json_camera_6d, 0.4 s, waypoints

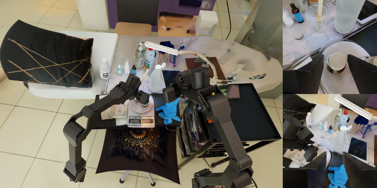R 148 -43 768, -37 -31 88, 90 -35 26, 26. L -26 -12 1029, 29 -8 95, 87 43 -23, 38. Camera 987, 3 -56 -83
{"right": {"position": [0.148, -0.043, 0.768], "rotation": [-0.227, -0.885, -0.406, 0.901, -0.349, 0.257], "gripper": 0.026}, "left": {"position": [-0.026, -0.012, 1.029], "rotation": [0.388, -0.900, -0.197, 0.873, 0.428, -0.233], "gripper": 0.038}}

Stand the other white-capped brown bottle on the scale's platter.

{"right": {"position": [0.148, -0.043, 0.768], "rotation": [-0.226, -0.885, -0.406, 0.901, -0.349, 0.257], "gripper": 0.027}, "left": {"position": [-0.033, -0.025, 0.988], "rotation": [0.390, -0.900, -0.194, 0.873, 0.428, -0.233], "gripper": 0.053}}
